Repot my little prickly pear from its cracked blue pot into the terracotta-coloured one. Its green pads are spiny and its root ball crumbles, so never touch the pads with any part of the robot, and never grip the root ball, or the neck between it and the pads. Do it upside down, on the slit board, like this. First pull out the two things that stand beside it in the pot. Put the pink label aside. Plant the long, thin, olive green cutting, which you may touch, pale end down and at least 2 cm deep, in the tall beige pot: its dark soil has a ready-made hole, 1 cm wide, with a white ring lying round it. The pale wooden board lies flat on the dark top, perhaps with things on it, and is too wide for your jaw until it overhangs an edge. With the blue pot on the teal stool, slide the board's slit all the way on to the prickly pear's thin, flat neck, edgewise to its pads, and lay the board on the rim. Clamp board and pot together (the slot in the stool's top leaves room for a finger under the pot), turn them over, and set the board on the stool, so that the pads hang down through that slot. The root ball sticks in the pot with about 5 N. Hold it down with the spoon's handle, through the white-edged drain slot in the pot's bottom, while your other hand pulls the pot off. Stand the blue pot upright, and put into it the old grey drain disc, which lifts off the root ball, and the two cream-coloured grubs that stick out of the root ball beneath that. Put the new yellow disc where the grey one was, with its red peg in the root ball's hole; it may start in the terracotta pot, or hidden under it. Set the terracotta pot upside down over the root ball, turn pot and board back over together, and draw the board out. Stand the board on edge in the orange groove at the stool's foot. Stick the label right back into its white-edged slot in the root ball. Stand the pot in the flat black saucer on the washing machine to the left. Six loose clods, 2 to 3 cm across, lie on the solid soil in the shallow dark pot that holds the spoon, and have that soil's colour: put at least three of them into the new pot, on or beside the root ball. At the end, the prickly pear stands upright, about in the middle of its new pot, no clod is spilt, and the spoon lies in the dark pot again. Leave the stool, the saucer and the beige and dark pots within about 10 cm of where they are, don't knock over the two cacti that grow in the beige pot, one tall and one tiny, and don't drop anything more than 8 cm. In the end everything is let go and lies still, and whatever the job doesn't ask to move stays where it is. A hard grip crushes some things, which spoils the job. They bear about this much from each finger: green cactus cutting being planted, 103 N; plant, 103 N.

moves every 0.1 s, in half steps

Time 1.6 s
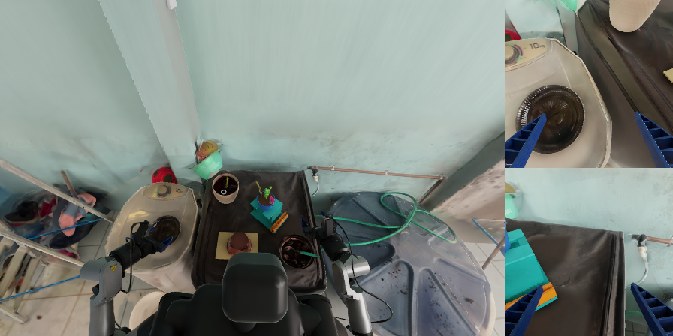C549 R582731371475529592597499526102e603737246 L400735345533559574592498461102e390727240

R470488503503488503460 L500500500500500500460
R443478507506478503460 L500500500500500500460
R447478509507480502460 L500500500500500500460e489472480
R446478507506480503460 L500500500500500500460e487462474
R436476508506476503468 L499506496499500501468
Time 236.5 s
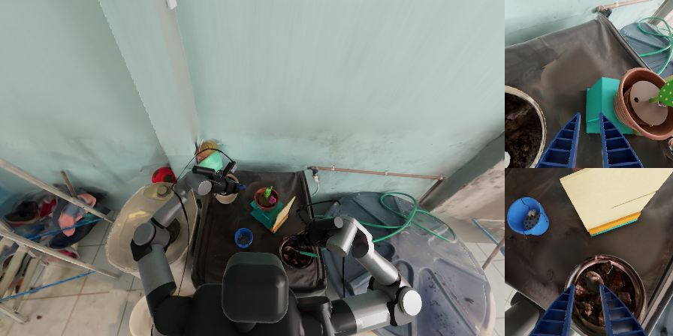C549 R555726338465588533584514553029e622691279 L494715402566563541572465440021e414686321

R524556458480502494500
R521558458482502492500
R518558458482502492500
R517554462482502492500e506488480
R512536475487502495500e506478483
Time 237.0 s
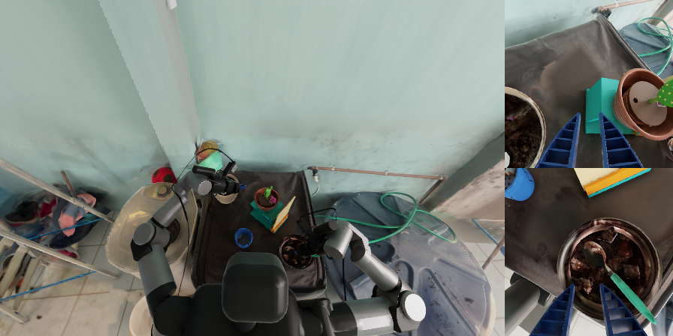C549 R560739328471594519586517549029e623692275 L494714402566563541571465439021e414686321

R510530479490500493500
R508530479490500493500
R506528480492500494500
R506520486494500494500
R503518489494502494500e500480500
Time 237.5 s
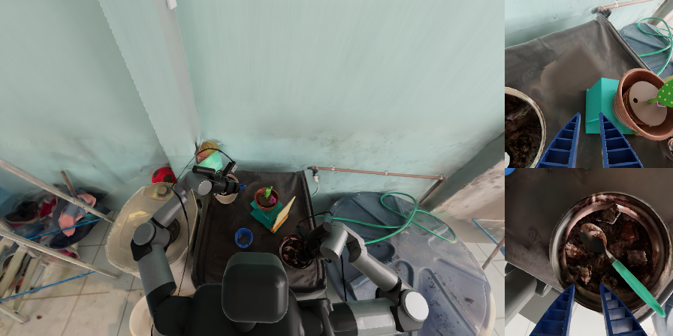C549 R562746323476596512587515548029e624689274 L494714402566563541571465439021e414686321

R503514492496502496500e500478500
R504510493
R503508494497500497500
R502508496
R502508496497500497500
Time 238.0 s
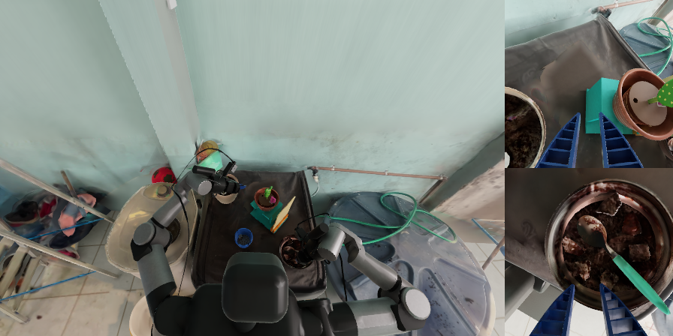C549 R562748321479597510587514547029e624687274 L494714402566563541571465439021e414686321

R502508496
R503506497
hold
hold
hold
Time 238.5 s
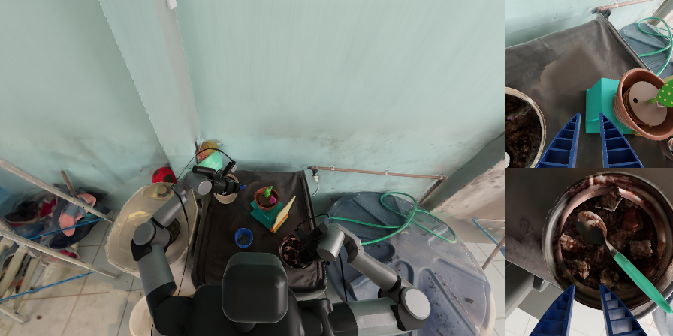C549 R563749321480598509587514547029e623687275 L494714402566563541571465439021e414686321

hold
R490518504496500496500
R482538504492500488500
R483540502495500491500
R484536501
R490536501
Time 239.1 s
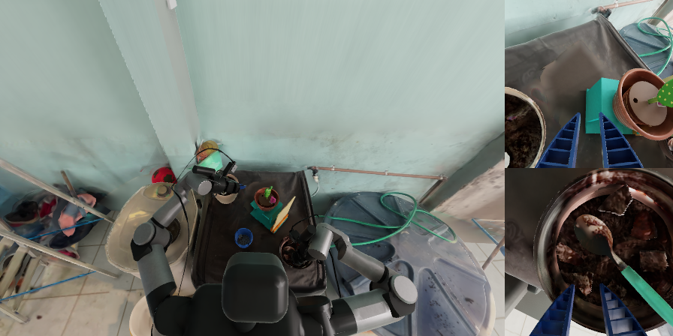C549 R560757322485599506588510546029e621691282 L494714402566563541571465439021e414686321

R492538500
R494524497497500500470
R497508494497500500470
R501500499500500500484e501490501
R503500500500500500493
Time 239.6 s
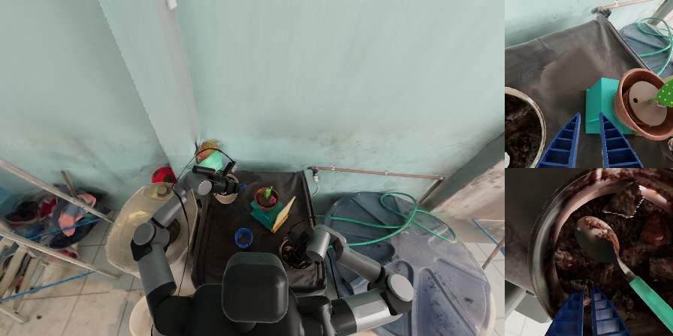C549 R559761322485599506588511546008e621693282 L494714402566563541571465439021e414686321

R501500499499500499493
R499500499499500499493
R499476499
R501452499
R503438506
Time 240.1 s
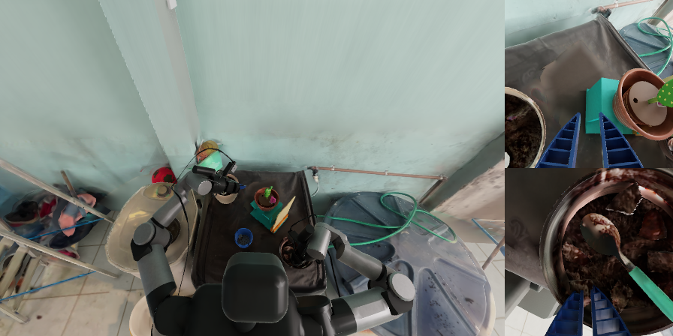C549 R559755321485599504588511547008e621691283 L494714402566563541571465439021e414686321

R501436507
R501462507e500464500
R503486506e502476496
R504498502
R500500500
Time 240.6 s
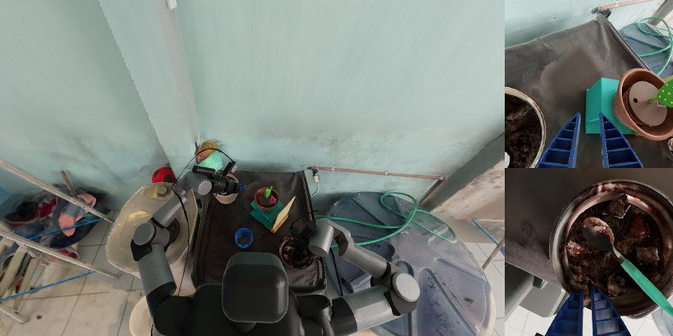C549 R559749322485599506588511546008e621685284 L494714402566563541571465439021e414686321

hold
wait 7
R495466532510492510493
R488432566518484522493
R493412586523486525493
R494412583523486522493
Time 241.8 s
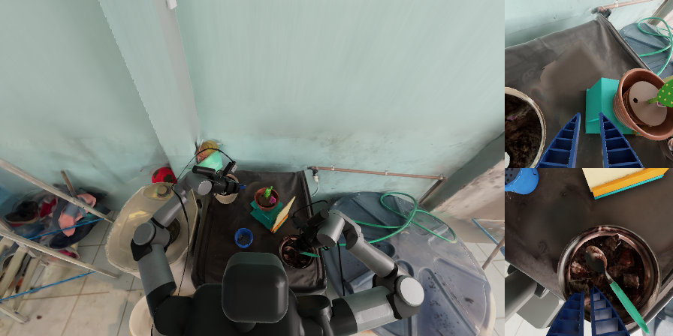C549 R557736334471595514580516558006e621683283 L494714402566563541571465439021e414686321

R495412582522486520494
R494410580521486519495
R495410582521486516495
R492412582521484516495e479490542
R489418587521480513495e472486552
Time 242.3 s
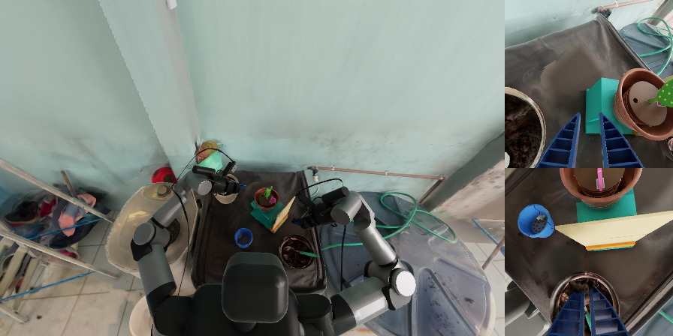C549 R556714355455585525567514573005e617683291 L494714402566563541571465439021e414686321

R488422592521480510495
R482446583515482507495
R478466573511482503495
R478476567510482502495
R485482542507488502495e475478523
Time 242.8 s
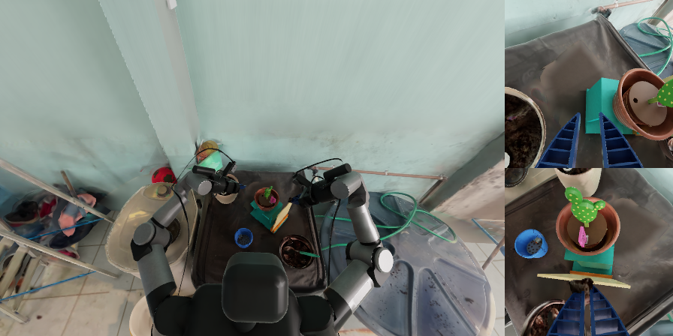C549 R551704374447580527553507585005e606681307 L494714402566563541571465439021e414686321

R479502539504488499495e475480523
R476518553504484496495
R464524561504482496495
R475514538503488497495
R475522529500490497495
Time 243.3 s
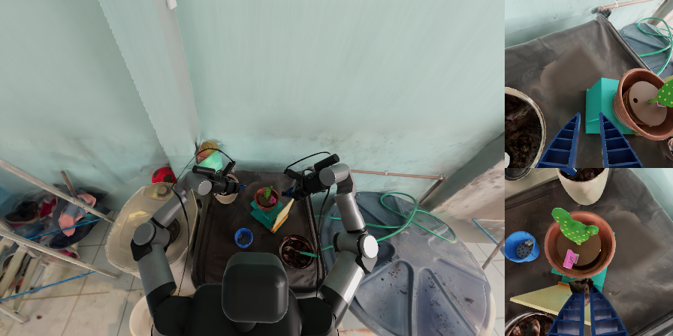C549 R545708385446581523541502591005e596679315 L494714402566563541571465439021e414686321

R475534535502486496495e461490526
R469538532499486496495e455490526
R478530529499492496495
R487516518
R490516510
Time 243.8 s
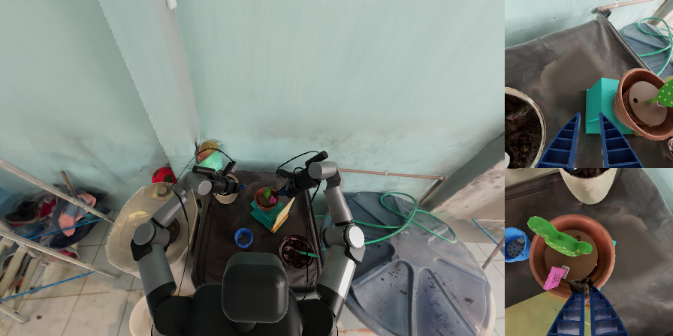C549 R540715391447583517533501594005e587678320 L494714402566563541571465439021e414686321

R488518508
R487522507
R494514506
R496510504
R494510506
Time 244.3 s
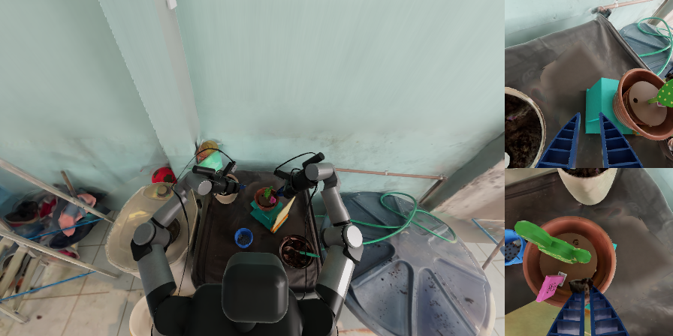C549 R537718392447583518533501594005e587680321 L494714402566563541571465439021e414686321

R494514506
R493514504
R493514504e503498497
R496510504e503494497
R504504504
